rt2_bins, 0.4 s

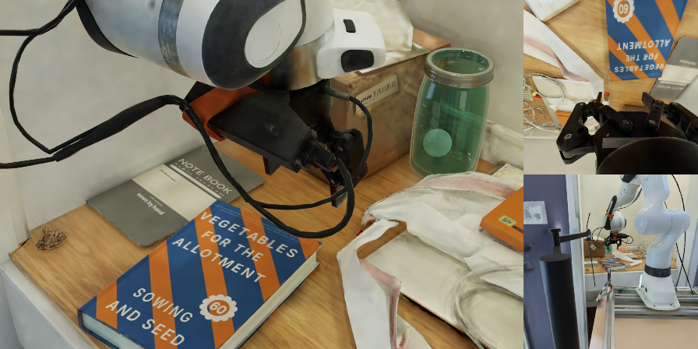R 618 217 109, 21 8 -97, -30 96 2, 88. Camera 220 -306 574, 45 69 -57, 84 -54 0

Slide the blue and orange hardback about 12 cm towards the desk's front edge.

0 127 133 116 129 127 130 0
